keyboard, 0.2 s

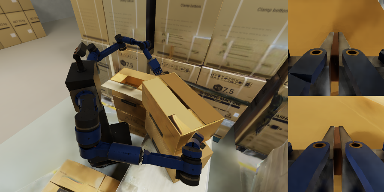R 290 653 401, 40 69 60, -57 70 -43, 0. L 163 654 986, 54 69 -48, 81 -25 54, 0. Camera 1150, 0 66 75, 100 0 0

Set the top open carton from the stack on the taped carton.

R> d1 s6 e1 L> d2 f1 s5
